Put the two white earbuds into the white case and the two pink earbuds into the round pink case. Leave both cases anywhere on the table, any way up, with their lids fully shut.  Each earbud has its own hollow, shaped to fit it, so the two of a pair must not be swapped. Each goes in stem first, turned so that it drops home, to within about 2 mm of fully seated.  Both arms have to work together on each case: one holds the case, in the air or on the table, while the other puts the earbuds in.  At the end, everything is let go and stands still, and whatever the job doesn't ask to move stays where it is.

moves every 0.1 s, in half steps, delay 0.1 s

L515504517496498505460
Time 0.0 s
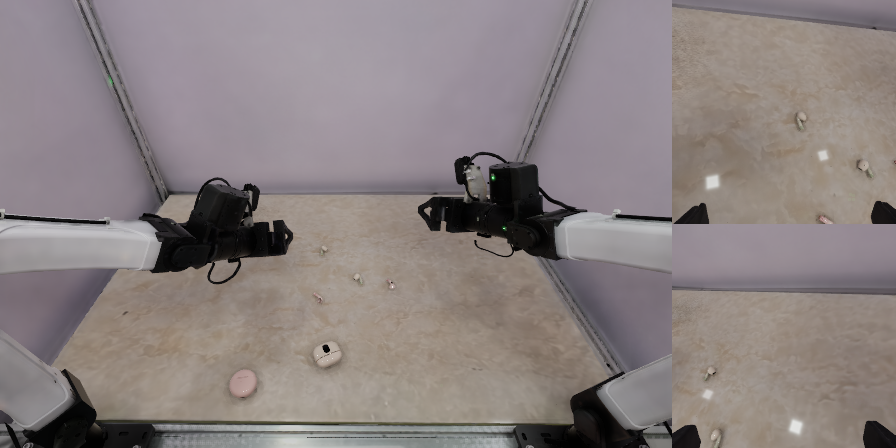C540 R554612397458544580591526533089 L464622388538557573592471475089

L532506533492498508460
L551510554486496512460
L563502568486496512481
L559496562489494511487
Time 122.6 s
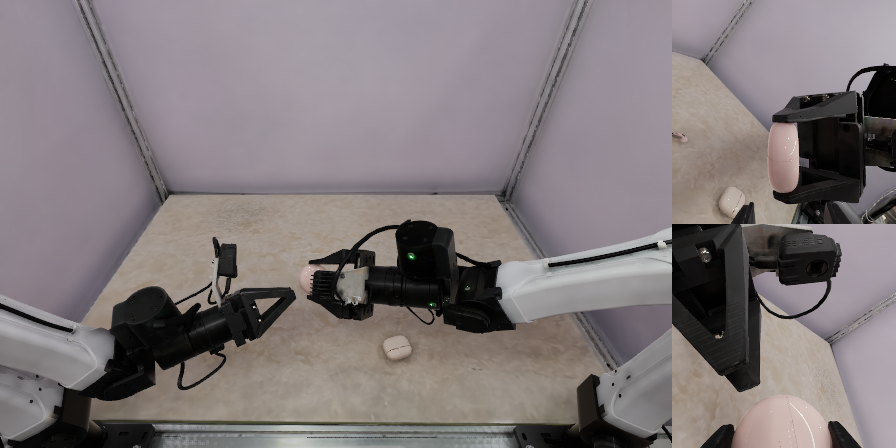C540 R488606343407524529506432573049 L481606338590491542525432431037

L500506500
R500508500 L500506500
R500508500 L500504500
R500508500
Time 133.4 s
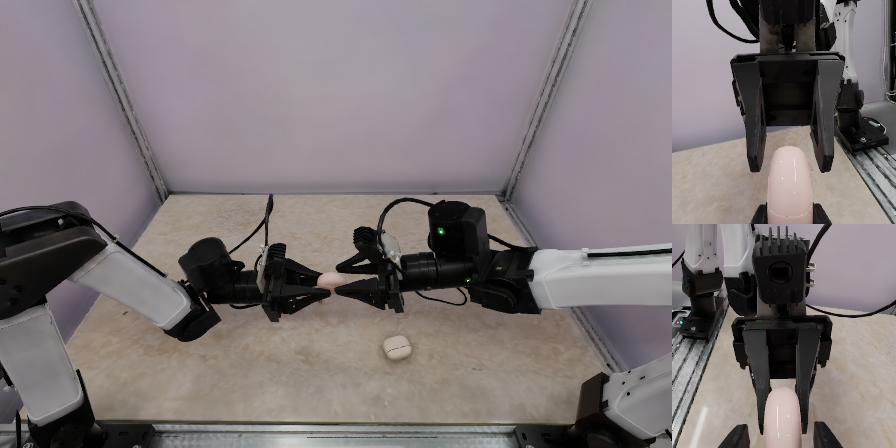C540 R499605341404525510506484599034 L496609343599491491493519402020

R500500500500500500495
R500500500500500500495
R500500500500500500494
R500500500500500500494
R500500500500500500494
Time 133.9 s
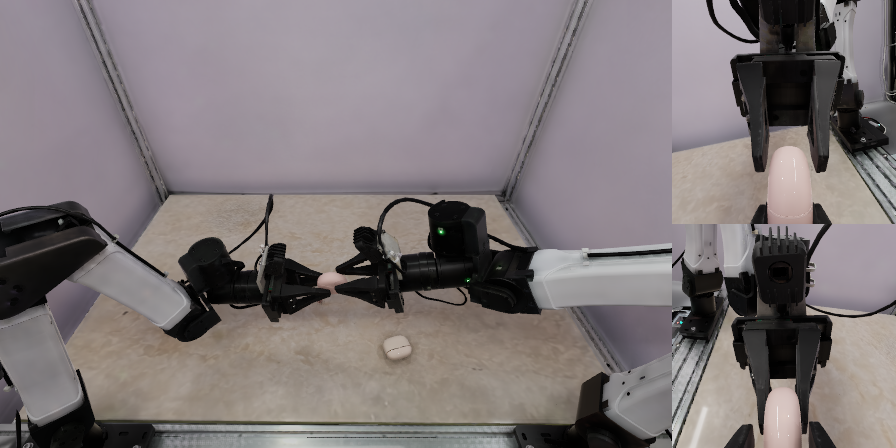C540 R499605341404525510506484599028 L496609343599491491493519402020

R500500500500500500494
R500500500500500500494
R500500500500500500494
R500500500500500500494
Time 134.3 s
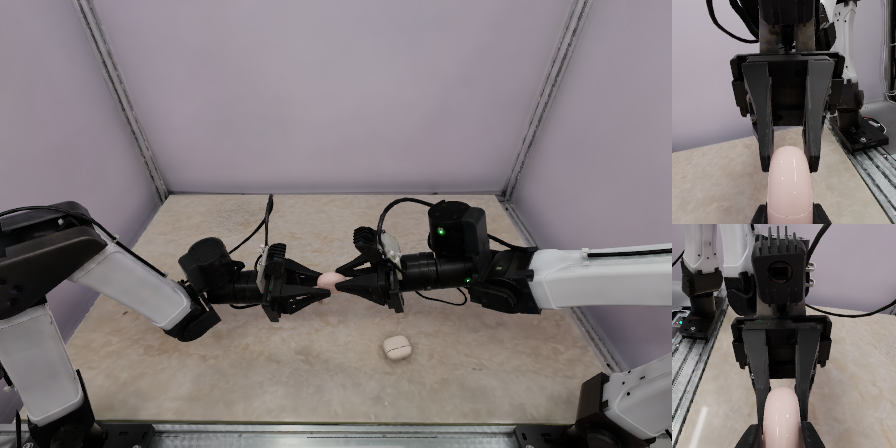C540 R499605341404525510506484599019 L496609343599491491493519402020

R500500500500500500494
R500500500500500500495
R500500500500500500495
R500500500500500500507
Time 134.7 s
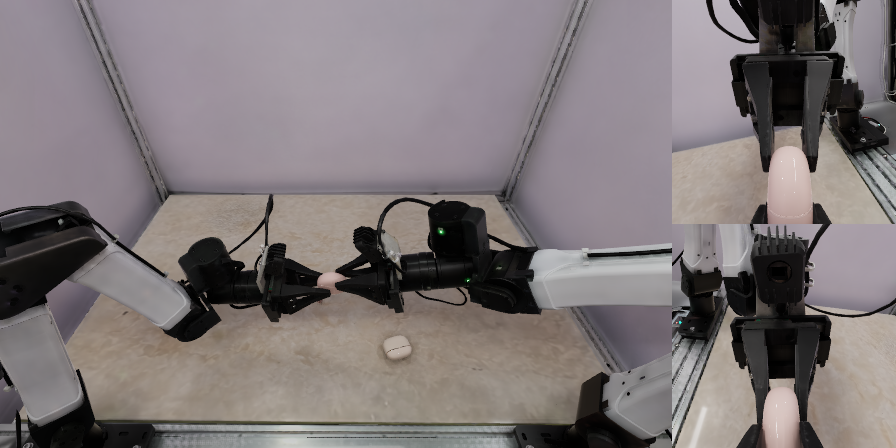C540 R499605341404525510506484599018 L496609343599491491493519402020

hold
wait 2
R500498500491498501500 L502500501508500501500
R500498500480496500500 L501502503517502501500
R501496503468494499500 L500502504530504500500
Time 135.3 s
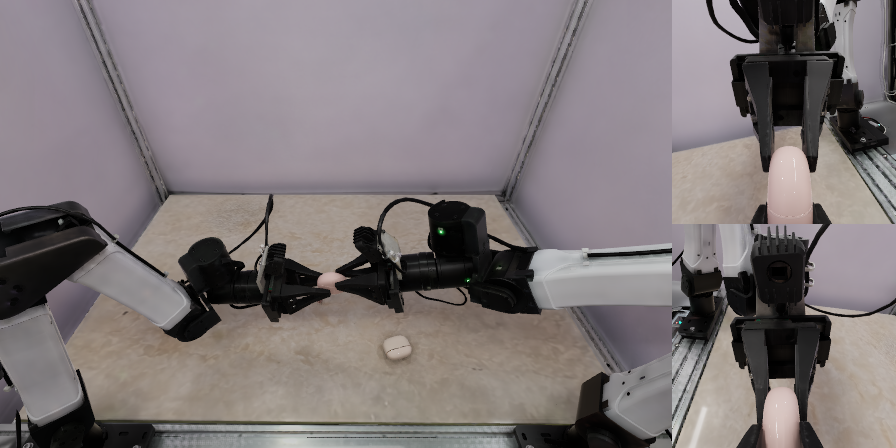C540 R499605341404525510506485599018 L496609343599491491493519402020

R499496502456492501500 L501502507542504498500
R498494504450488501500 L502502510551506498500
R501494503444488500500 L502500510555506497500
R501492503442488499500 L503498508557506498500
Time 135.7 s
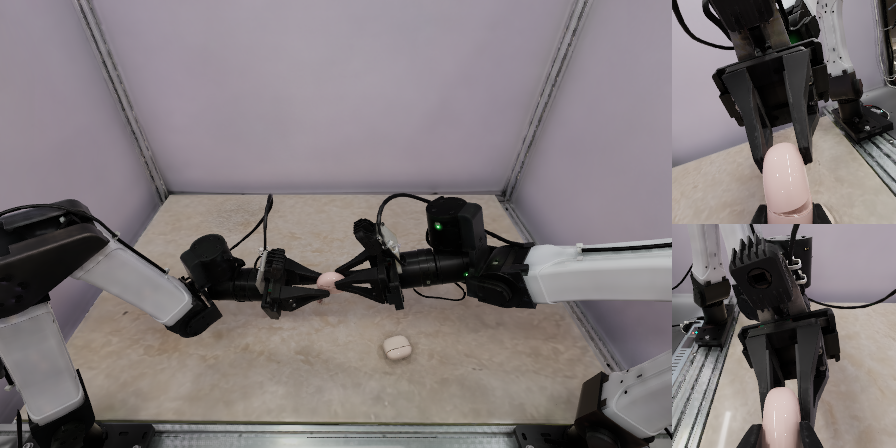C540 R499605342403525504504500600018 L495610343599493487491534406020

R500490500442488499500 L503498508559506499500
R500492500440488498500 L504498506560508497500
R499492502440488498500 L504498506559508499500
R501492503440488498500 L504496506557508498500
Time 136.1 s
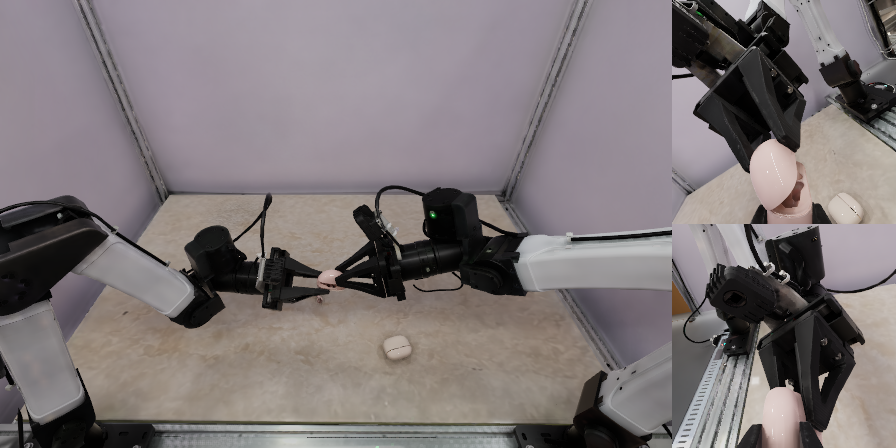C540 R499604342403524494500524597018 L495610344598495482488556418020

R501492503440488498500 L504496506557508498500
R500492500446488499500 L505494504553506498500
R500492500451490499500 L503492503546506498500
R498490499465492500500 L503492503533502499500
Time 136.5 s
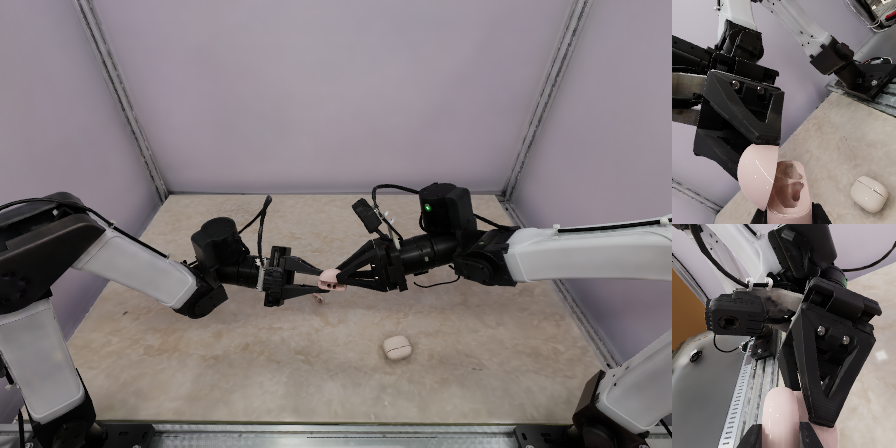C540 R499604343404521485496547588018 L496611345597499477485574434020

R497486501476494501500 L501488503522500499500
R497484501487496501500 L500486504514498497500
R498482504491496501500 L502484505510498498500
R498482504495496502500 L502484505507496499500
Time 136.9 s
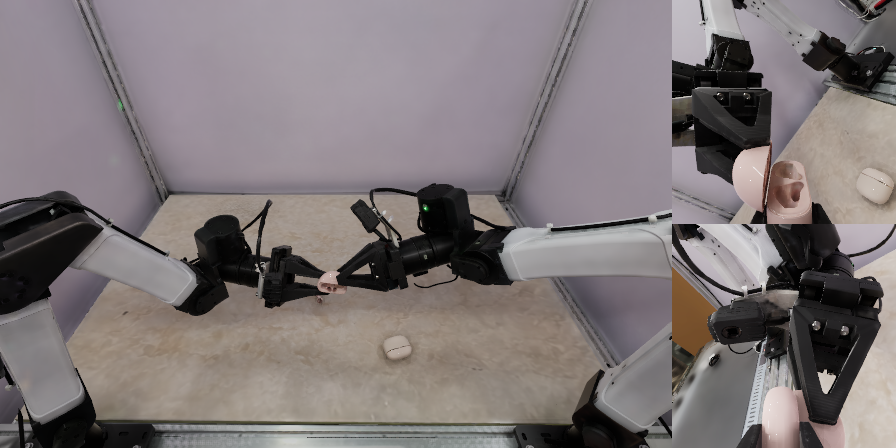C540 R499605343404520481496556583018 L496612345597501475484580442020

R498484504 L501484507507496499500
R498484504 L502486505
R499490502 L502490505
R499494502 L503496503
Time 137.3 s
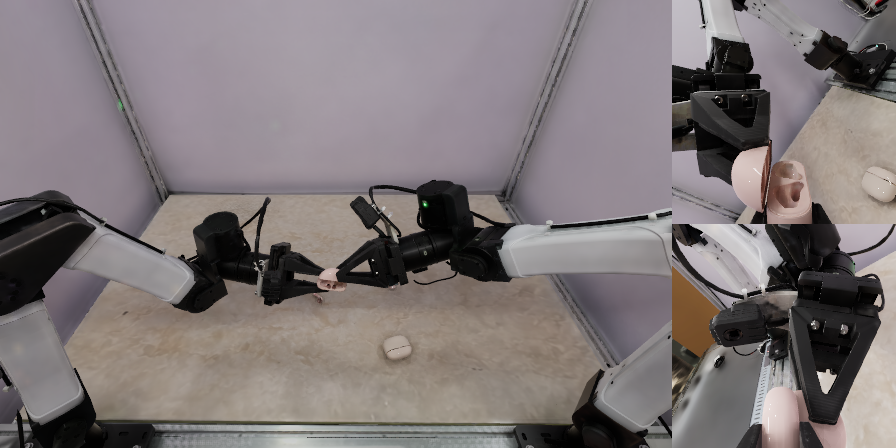C540 R499603343404519480494558581018 L496610345597501476485581444020

hold
hold
hold
hold
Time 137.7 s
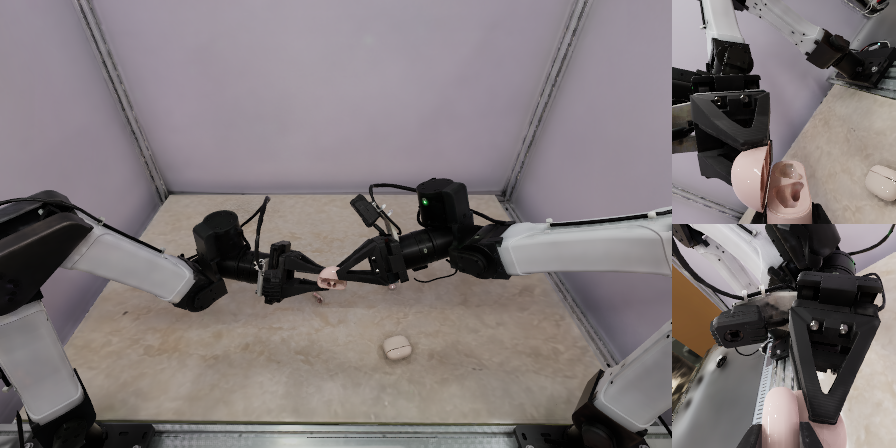C540 R499603343404519479494558581018 L496610345597501476485582444020

hold
R500500500500502500514
R500500500502502501511
R500500500500502500508
L498502495
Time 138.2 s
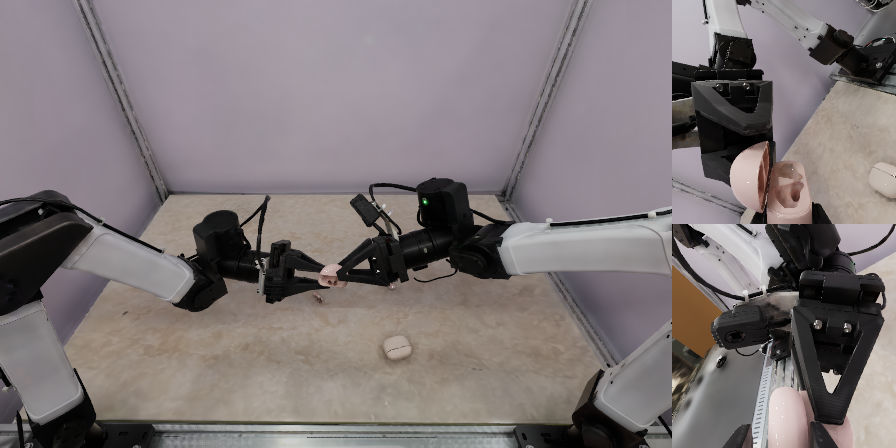C540 R499603343404519479494558581030 L496610347598501479487582444020

L499502493
L499502493
R510498502 L499502493
R518498503 L498502495
R534494506 L498502495
R547492507 L498502495
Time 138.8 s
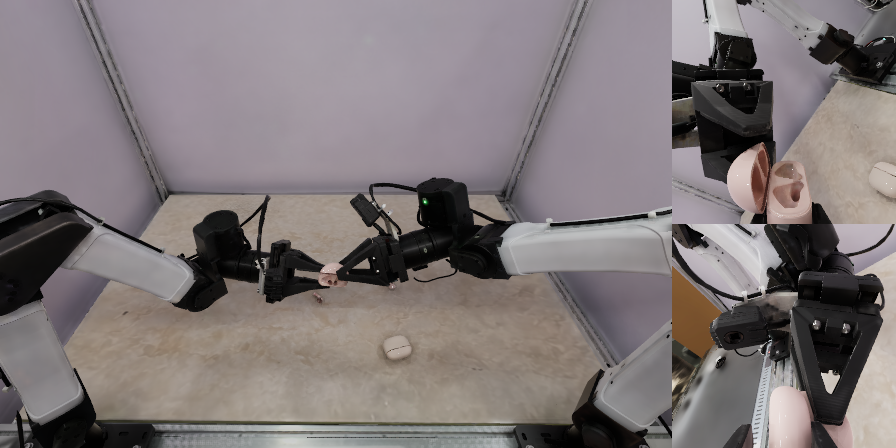C540 R500603344404519480494558581030 L496610347598501479487582444020

R560490506 L498502495
R563496500501496498500 L495502496
R553520498503498493500 L482508490497502501500
R540542502505500489500 L468514484
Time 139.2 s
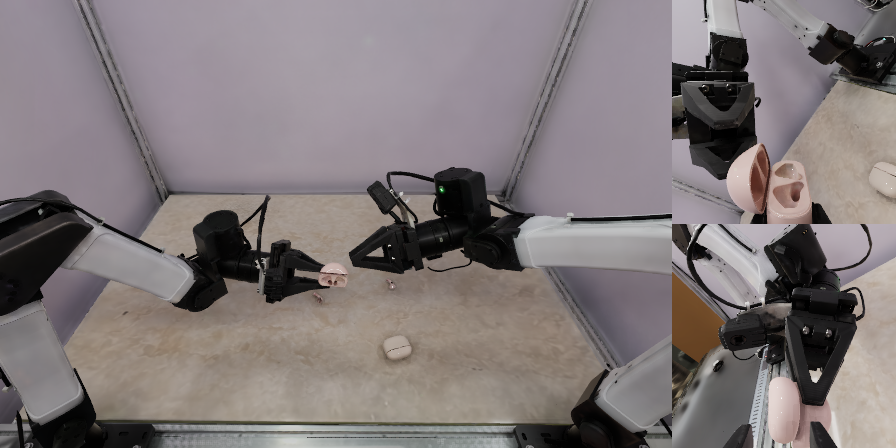C540 R506599348403518483496556583030 L496609347598501479487582444020

R519572510510504487500 L459518478488504502500
R505592519515510485500 L454520481481504503500
R500588520513510486500 L464512487481504503500
R490596528518516484500 L482504492472506504500
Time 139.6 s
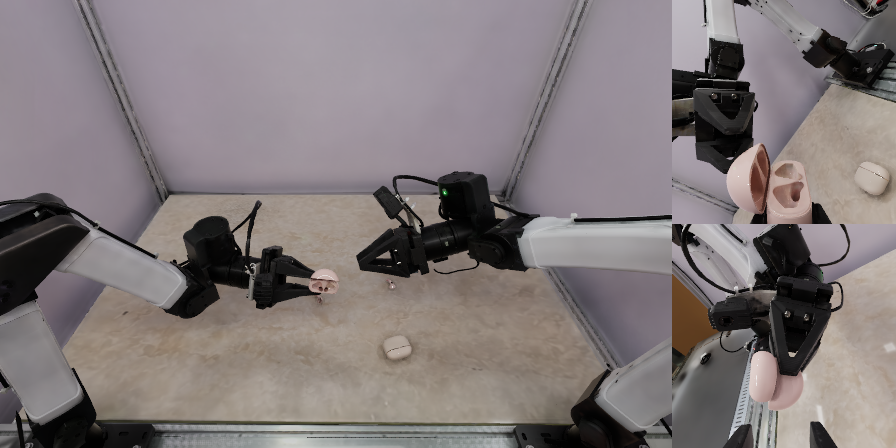C540 R508605350404522486500552585030 L492612345597501478486579441020

R485592535523518486500 L494496498466508503500
R482580532524516489500 L500496500466508503500
R482586533525516487500 L506498507461506505500
R482588538527518488500 L512502514457506508500
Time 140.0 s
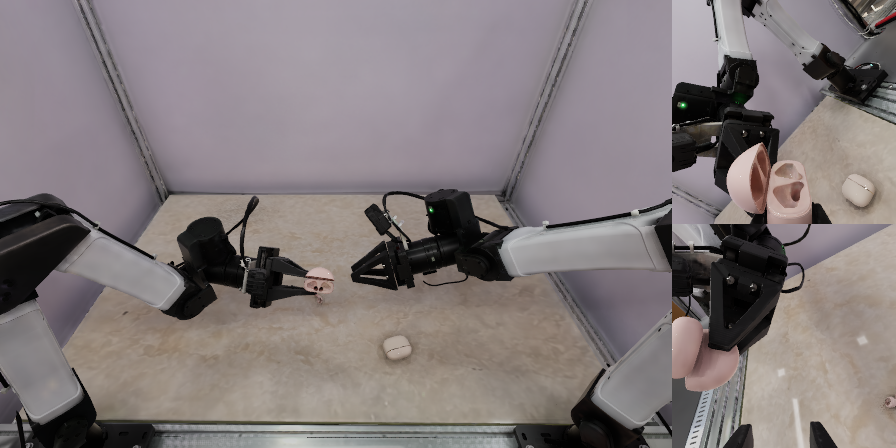C540 R506616354405529495509545589030 L490610343597498474483571432020

R484576532526516489500 L515502517460506507500
R483584534527518488500 L516500520457506508500
R483584536529518488500 L516500518455506509500
R483572534528516490500 L513502516459506509500
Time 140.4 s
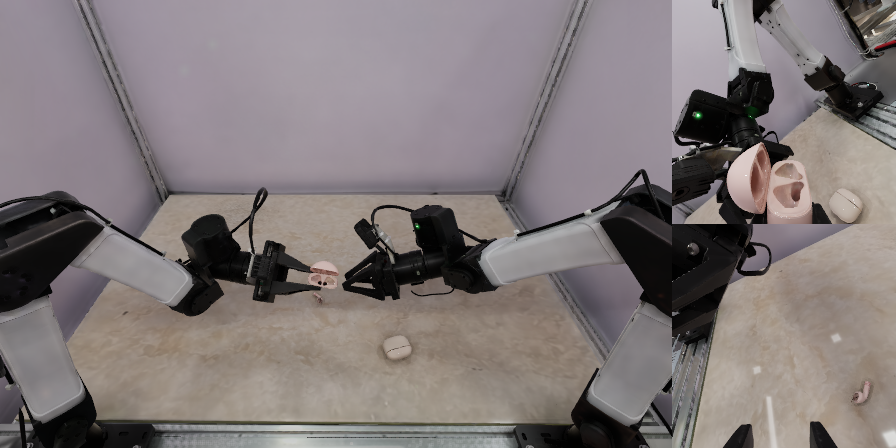C540 R503627359406535505518536592030 L492609345596496472480558421020

R483580534529518488500 L515500517457506508500
R484580537531520487500 L516502518456506507500
R486568533528518490500 L515504517460504507500
R489566532526516489500 L515502517460504507500
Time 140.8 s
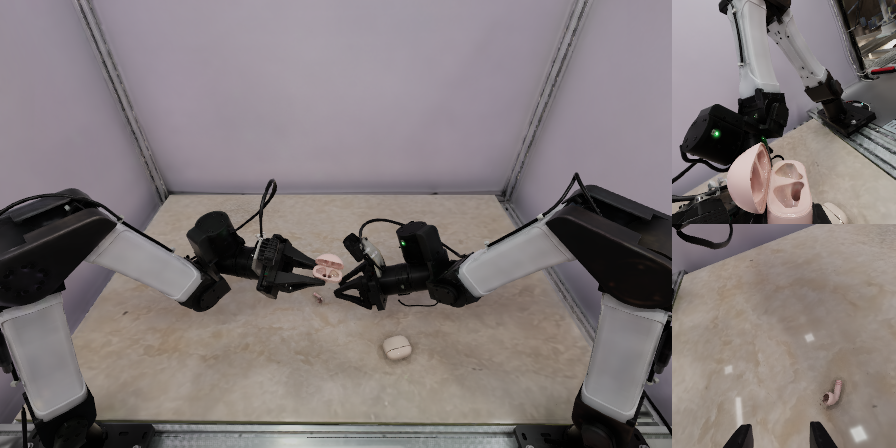C540 R499639364409539516527524593030 L494607347595493470476542413020

R491552531525516491500 L514502513465504507500
R489542530525514493500 L513500514467504506500
R488536528524512495500 L512504512472504505500
R490522524520508498500 L511508511476502505500
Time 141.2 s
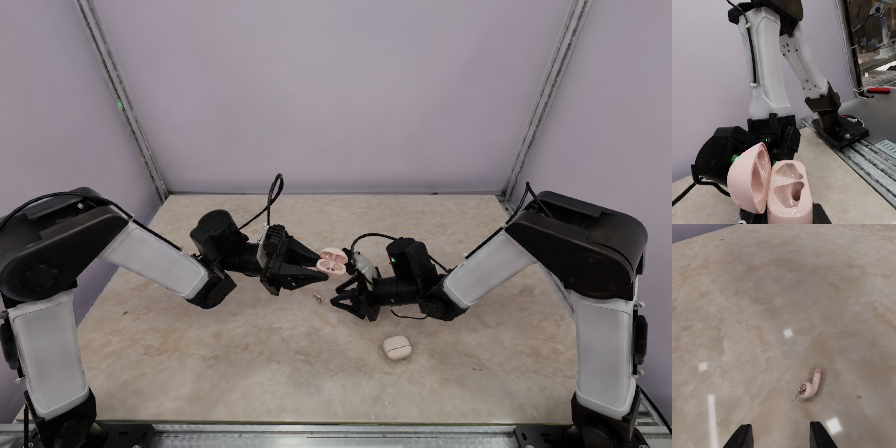C540 R497649367413543525534515593030 L495605348595490470474528408020

R490510524520508500500 L509508508481502505500
R488502523517506501500 L509510510483502504500
R487502521517506501500 L509510510485502505500
R487506516515504500500 L511510511485500505500
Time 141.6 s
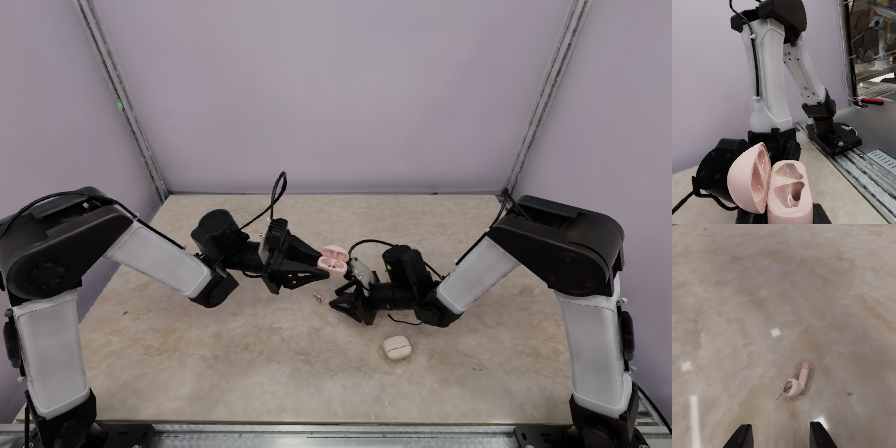C540 R497653369415544530538510592030 L496605349594489469472521406020

R489510515513504499500 L509510510485500505500
R490512513512504498500 L509510510486500503500
R492506514511504500500 L509510510488500502500
R493500510511502500500 L509512510492500503500
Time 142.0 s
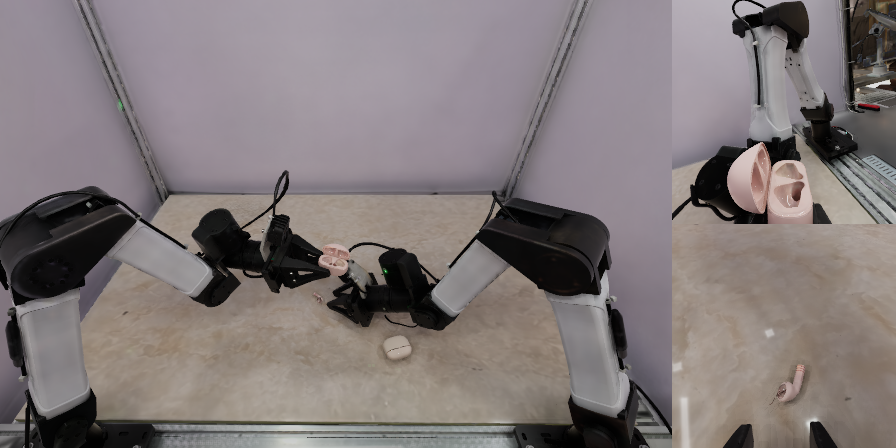C540 R496656371416544533539507592030 L496604349594488469470516406020

R494496508508502501500 L507512509495498502500
R493494506508500501500 L507512509
R494494504508500501500 L508512508
R494496504506500500500 L506512507
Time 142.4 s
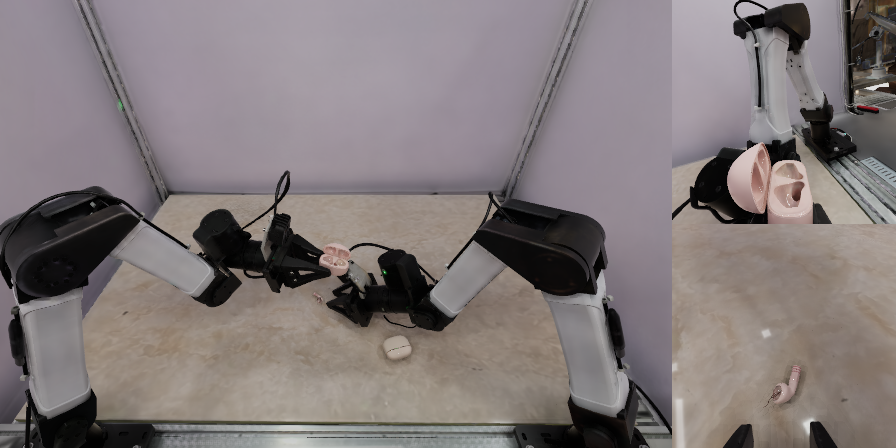C540 R496656371416543534540505592030 L497605350594488468470514406020

R497496503 L504508506
R498498504 L503504503
L503502503
L503500503
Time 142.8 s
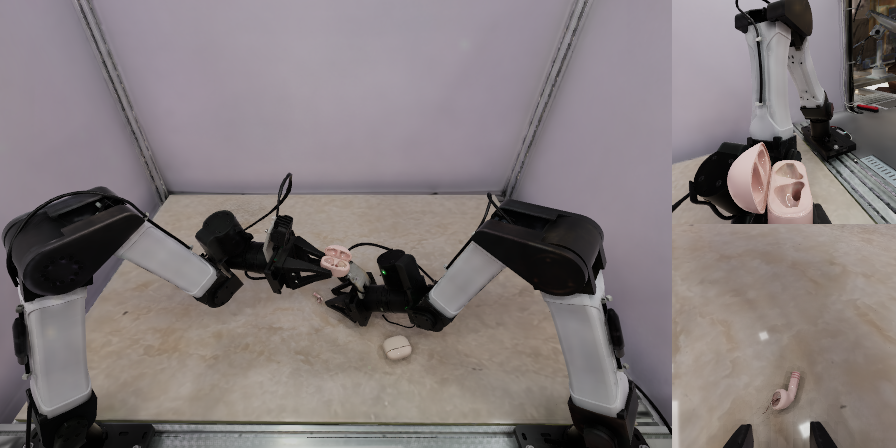C540 R495655372416542535540503592030 L497606350594488469470513405020

hold
hold
hold
hold
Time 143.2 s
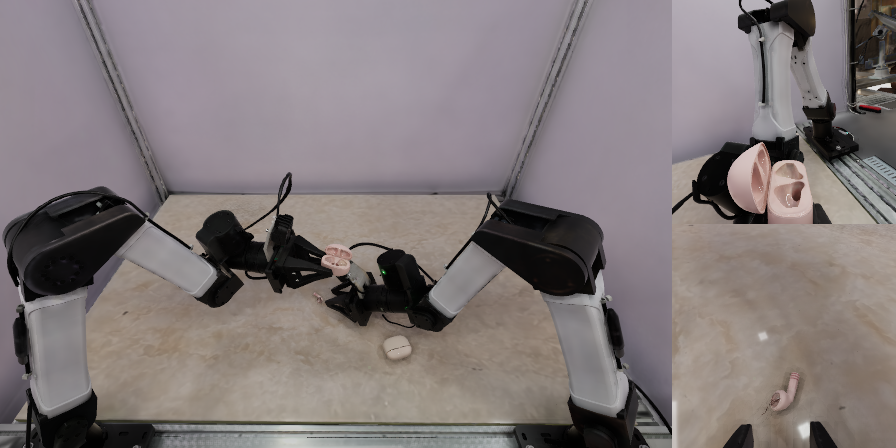C540 R495655372416542535540503592030 L497606351595488470471513405020

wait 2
R495506502500496500500
R490508504500494500500
R483514508500490500500
R483516508500488500500
R488514503498488499500
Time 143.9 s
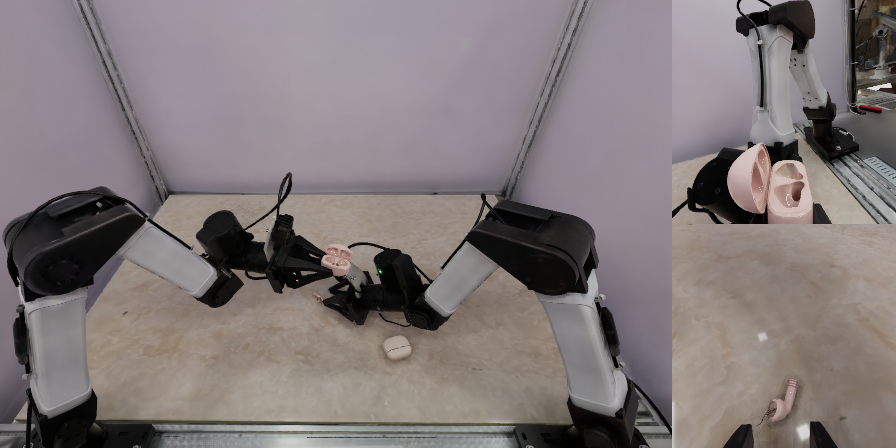C540 R493656373416542534538502592030 L497606351595488470471513405020

R489514500498490499500
R492516499496492498500
R491518501496492498500
R494518500494494498500
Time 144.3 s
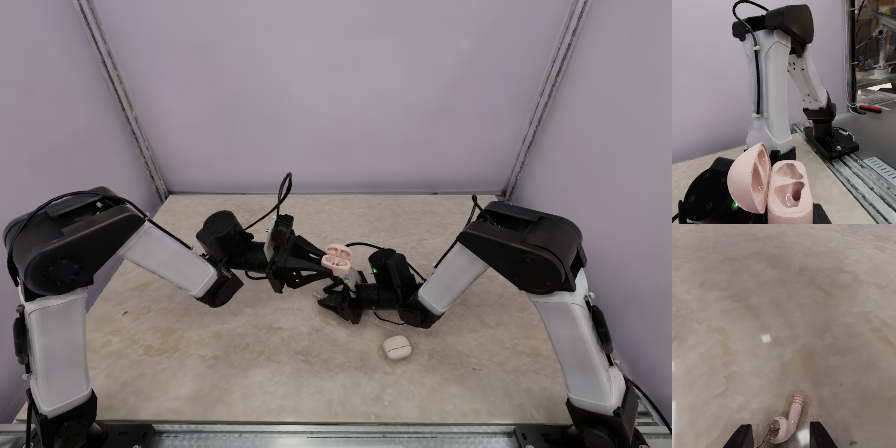C540 R490657374414541532535501594030 L497606351595488470471513405020

R494516500494494498500
R494516500494496498500
R494516498494496498500
R500518496494496498500
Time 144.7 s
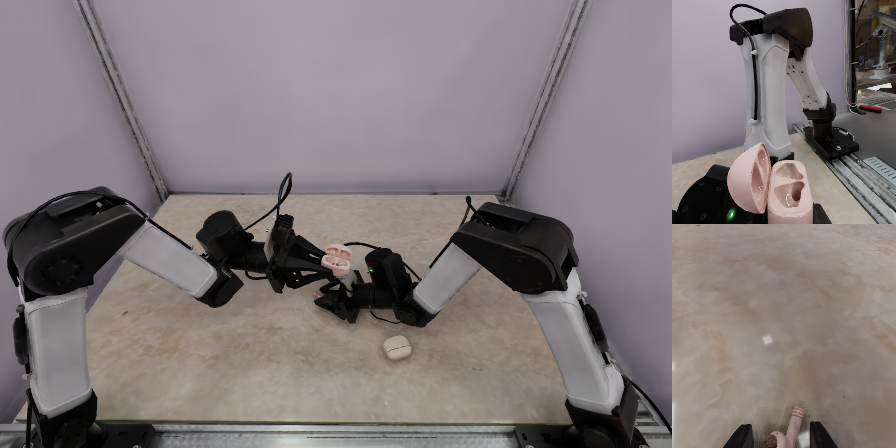C540 R488658375414540531534501594030 L497606351595488470471513405020

R505516493495496496500
R504512495494498498500
R504508495494496498500
R504508495494498498500
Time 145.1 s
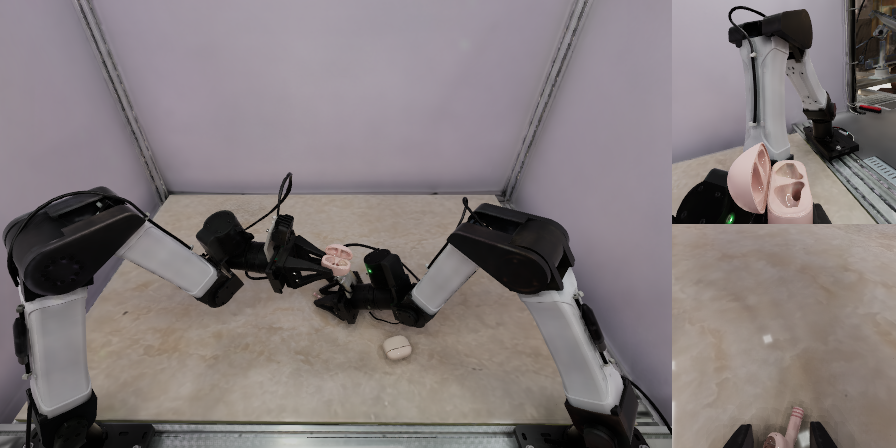C540 R488659375414540531534501594030 L497606351595488470471513405020

R504508495
R504508495
R503506497
R503504499
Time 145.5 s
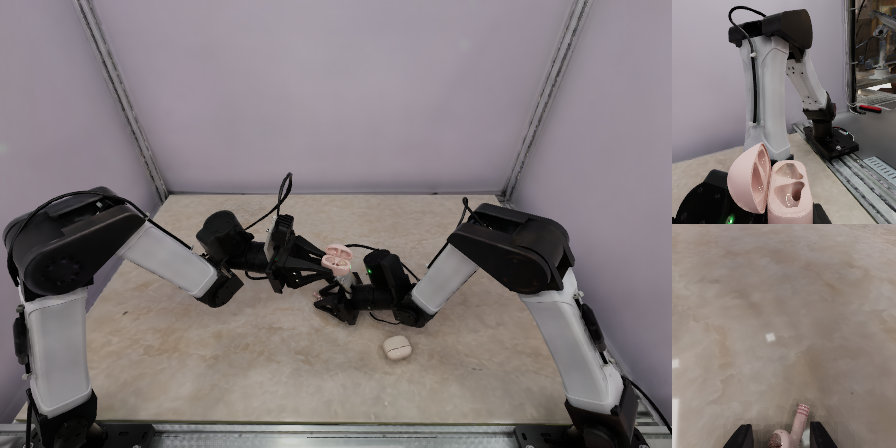C540 R488660374414541529533502595030 L497606351595488470471513405020

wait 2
R504502502
R507500503
R507500503
R506502502
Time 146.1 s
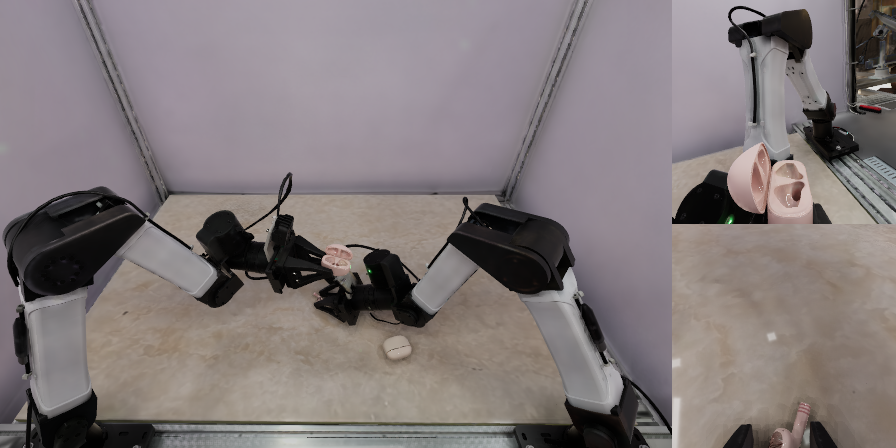C540 R488660374413541528532503595030 L497606351595488470471513405020

R506502502
R504502502
R504502502
R504500502
R504502502
R504502502
R504500502
R504502502
R504502502
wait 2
R504502502501502498495
R504502502500504500495
R504502500500504500494
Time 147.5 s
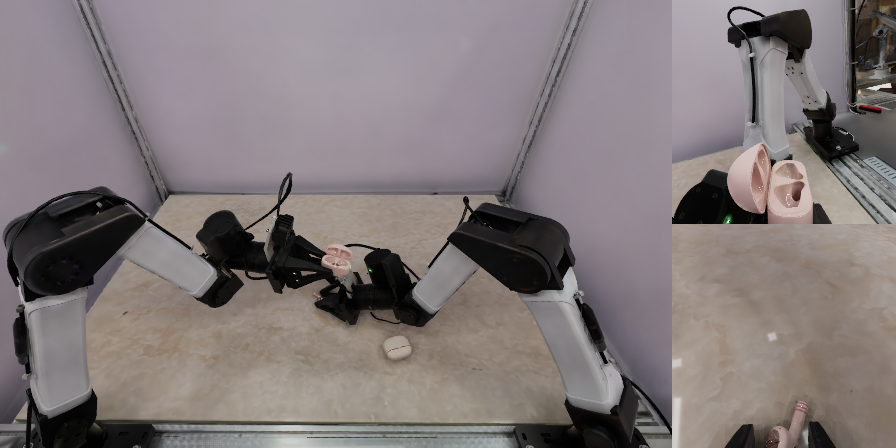C540 R488660375413541528532503595027 L497606351595488470471513405020

R503502499500502500494
R502502496500502500494
R502502496500500500494
R500502496500500500494
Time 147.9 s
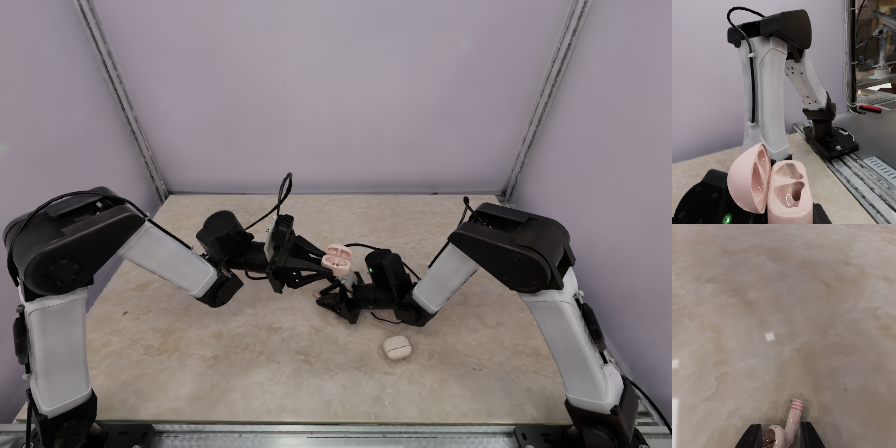C540 R489660375414541529533502594019 L497606351595488470471513405020

R500502496498500499494
R500502496498500499494
R499502497498500499495
R501502498498500499495
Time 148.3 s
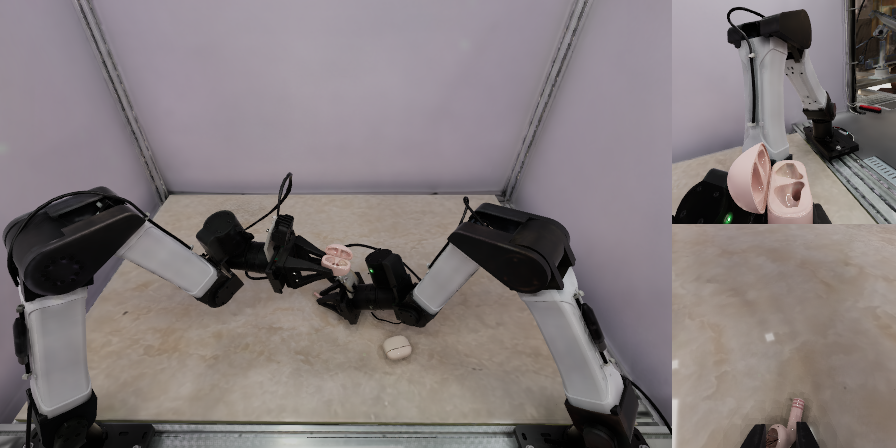C540 R489660375414541530534502594015 L497606351595488470471513405020

R501488498500500500507
R501474498
R502448496496502498500 L503500497
R501424498494502500500 L508500492498498499500
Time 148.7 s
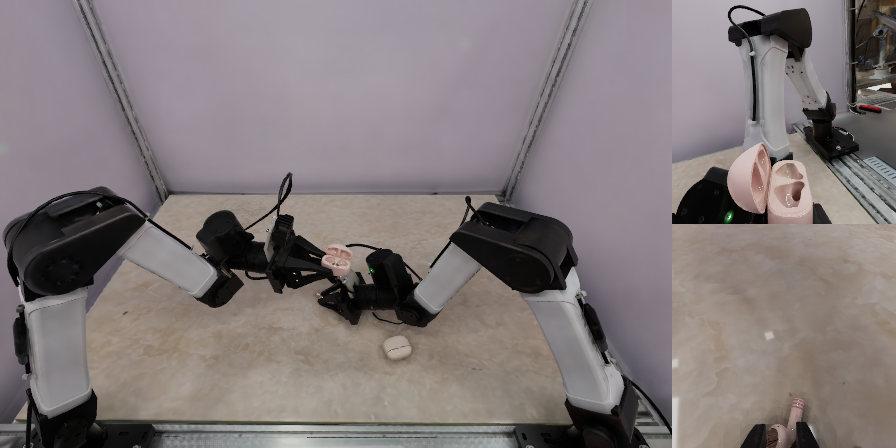C540 R490660375415543530534503594015 L497606351595488470471513405020

R502398496488506502500 L520504483498494499500
R500380494482510501500 L532506476499488497500
R500404494484510502500 L529506482499486497500
R503412488477512499500 L530512480498480499500
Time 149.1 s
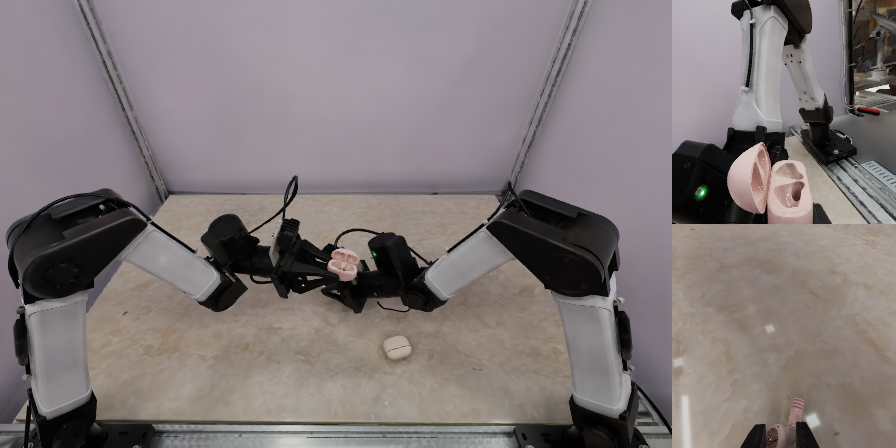C540 R492648374418547531539508592015 L501606347594487469471513405020

R502414486470514498500 L531518478496476500500
R497420488470512498500 L527520481496476500500
R495394491471514501500 L529518473497474501500
R496382490471516503500 L528518475500470500500
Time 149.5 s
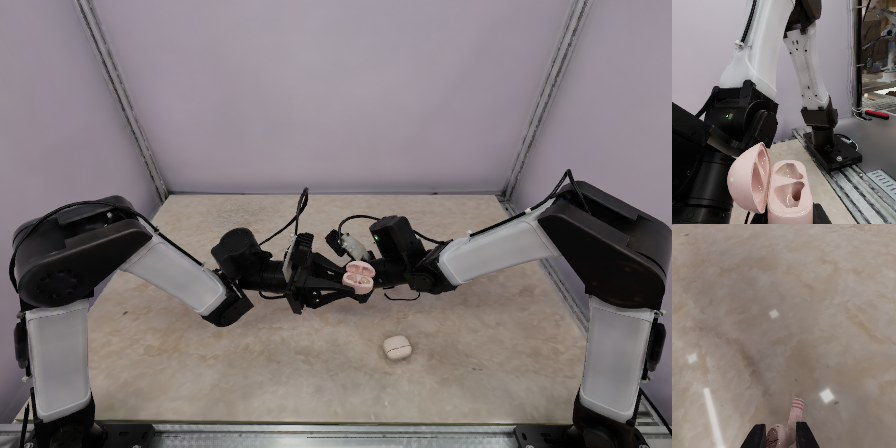C540 R496640372423556530547519586015 L507607341596487474476512404020

R497400488473514502500 L521518481499472502500
R501396483470516500500 L518516477502472501500
R503398482466516499500 L513514484504472502500
R503408484470514498500 L507512488504474502500
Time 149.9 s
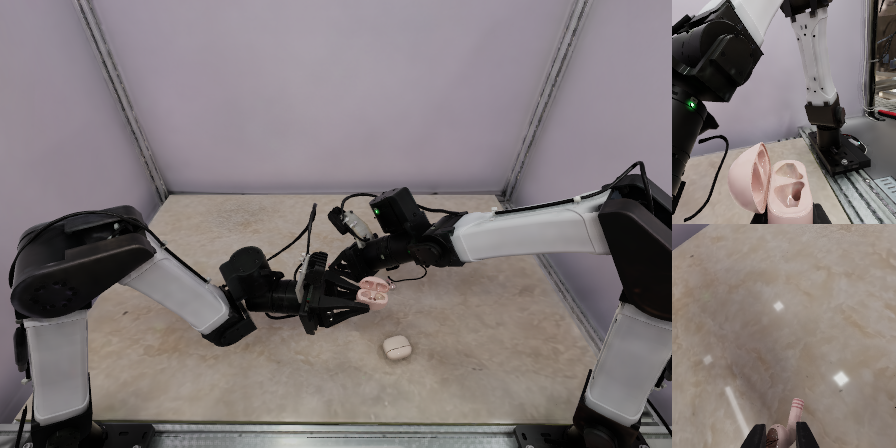C540 R497628370427562528555530578015 L512611335598488483484511402020

R505398483470516500500 L504506491504478502500
R509396478468516499500 L499502497504482500500
R507406479470514498500 L495498502504484500500
R507398477468516499500 L490494502505488498500
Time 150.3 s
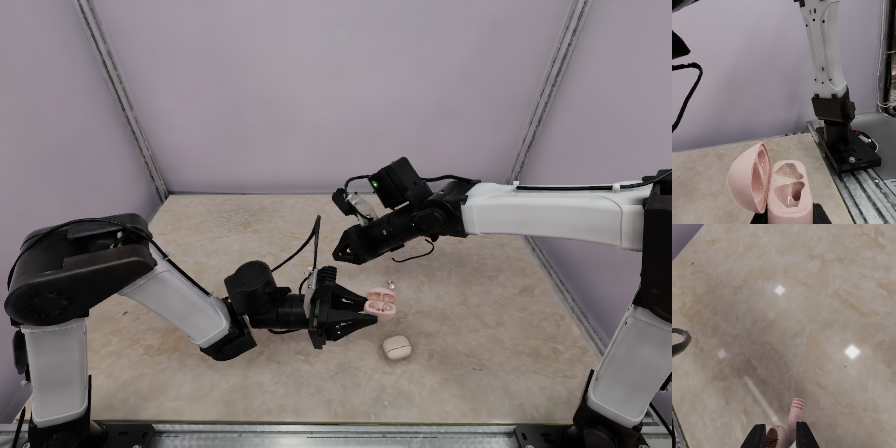C540 R500616369432569524563539567015 L514613332599490490491512401020

R514396473466518499500 L488494502503492499500
R511410474470514500500 L488492503503494497500
R510416465466516499500 L488490502503496497500
R515434454458518495500 L487488501503496497500
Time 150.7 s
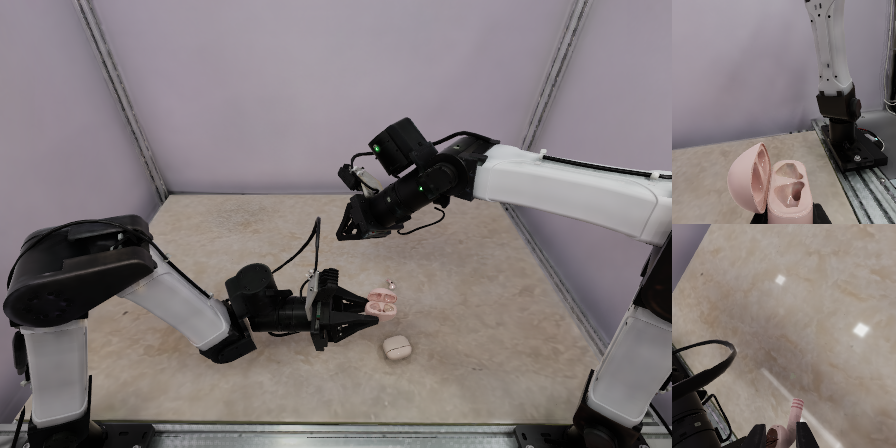C540 R502603367436573521570546554015 L515614333599491493494512401020

R515448439450520494500 L489486500
R510462426448522493500 L491482501502498494500
R508486414443522491500 L496482500502498494500
R506492409441522490500 L497490501
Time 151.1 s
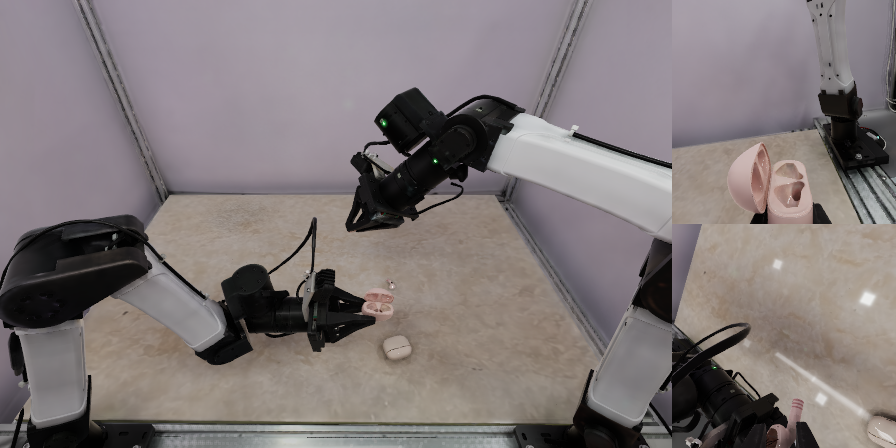C540 R506594360441579514578552536015 L514613332599491494495513401020

R504486413442524493500 L497494501
R505480415445526496500 L500496500
R504480415445526496500
R504476413445526496500
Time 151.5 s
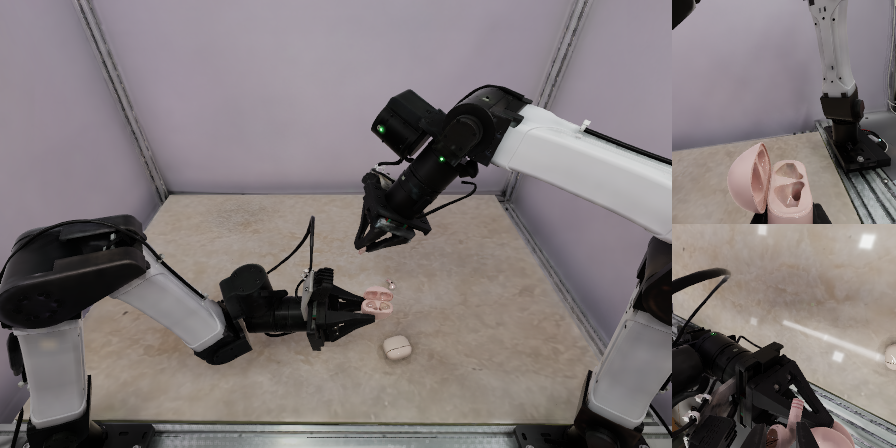C540 R509594348448585501585552512015 L513613333599490494496513401020

R505466411446526499500
R505460411448526500500
R507468421450524501500
R511474429455522503500
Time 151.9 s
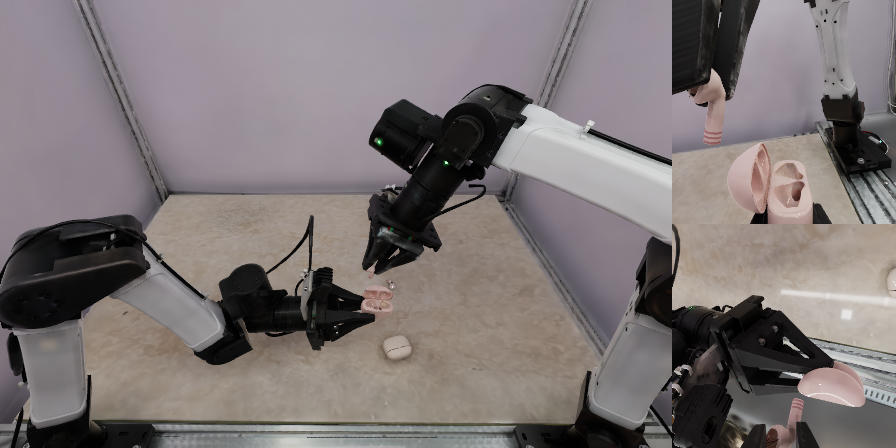C540 R512594337453587487588546488015 L513612333599489494496514401020

R506492455465516505500
R502512470475510507500
R495522487482506507500
R486520496487502510500
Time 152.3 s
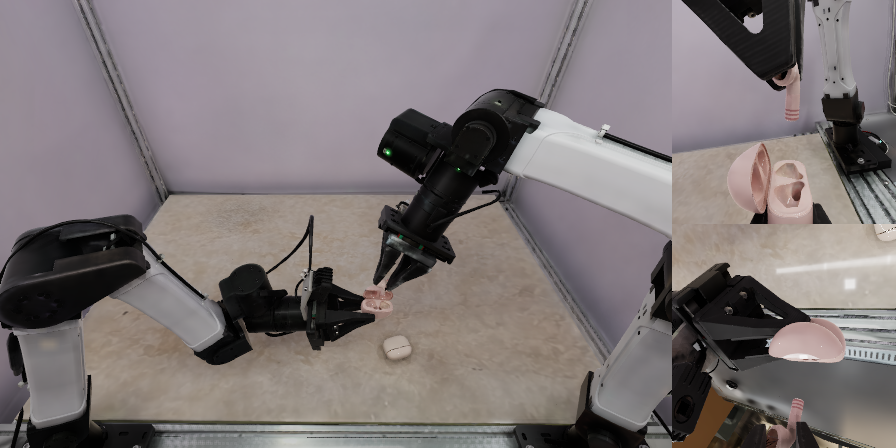C540 R515596330455586478588539473015 L513612333599489494496514401020

R479500504495500513500
R475492509497500516500
R475492507499500517500
R477498508500498515500
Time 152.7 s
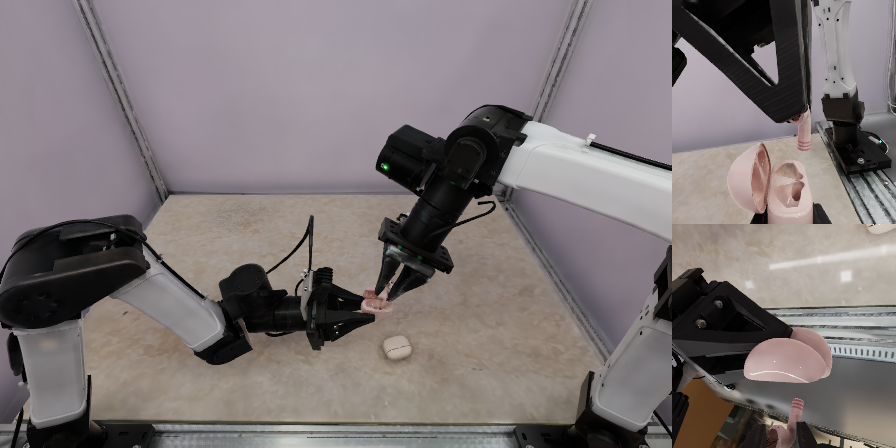C540 R516600330456586476588537471015 L513612333599489494496514401020

R479502509498498514500
R476496510500498515500
R476496510500498515500
R478492506500498515500
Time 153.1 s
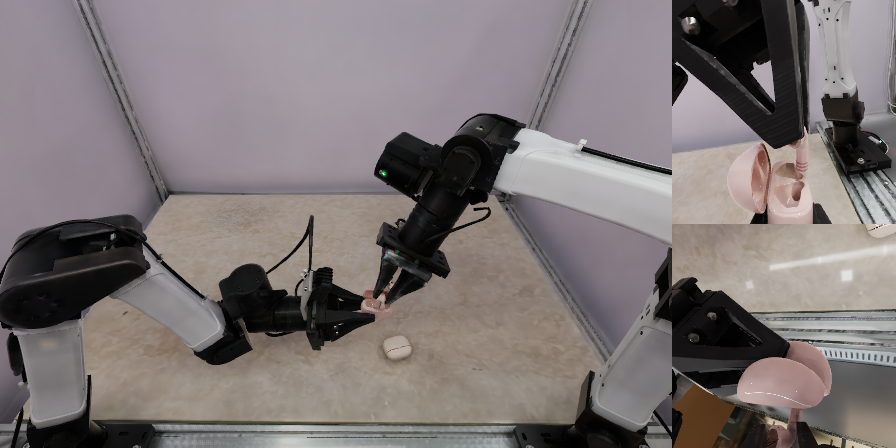C540 R515603331455586475588537470015 L513612333599489494496514401020

R478488506500498515500
R481484505500498515500
R481482505501498513500
R481482503501498513500
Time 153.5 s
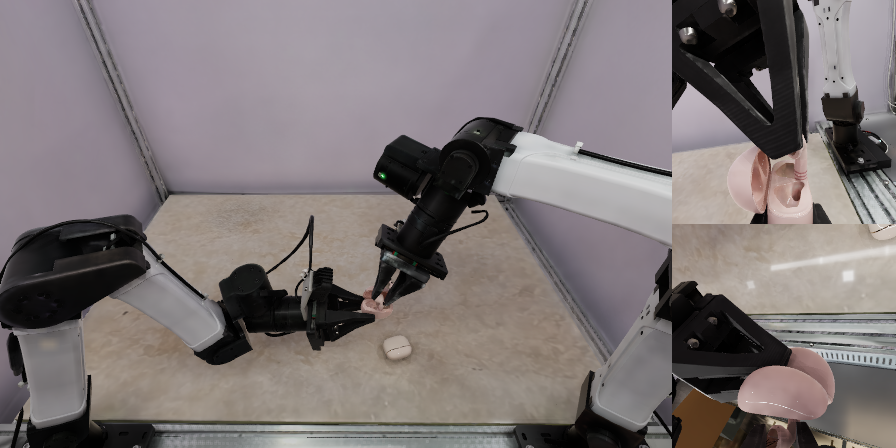C540 R515604331455586476588538470015 L513612333599489494496514401020

R481482503501498513500
R483484504499498513500
R488486502501498509500
R493488501500498506500
